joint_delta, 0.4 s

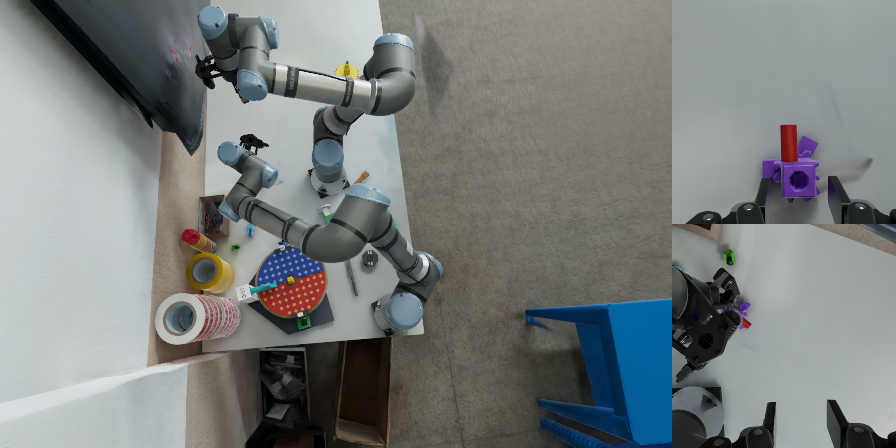R joints -115 -62 -101 -107 89 -25, 196 -545 391, 0 -1 -100, 0 -100 1, 39. L joints -146 -129 -74 -64 75 76, 256 -424 102, -17 -20 -97, -74 67 0, 43. Camera 219 244 1429, -11 -24 -96, -91 42 0

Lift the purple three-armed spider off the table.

R500500500500500500501 L497491495515500496501
